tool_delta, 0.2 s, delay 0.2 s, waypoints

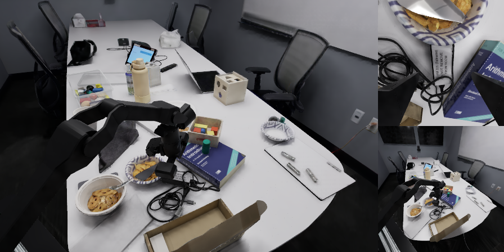R -31 557 529, 9 99 11, 26 -13 96, 86. Camera 637, 2 58 81, 100 -3 0

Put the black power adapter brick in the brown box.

R501499509501500496500
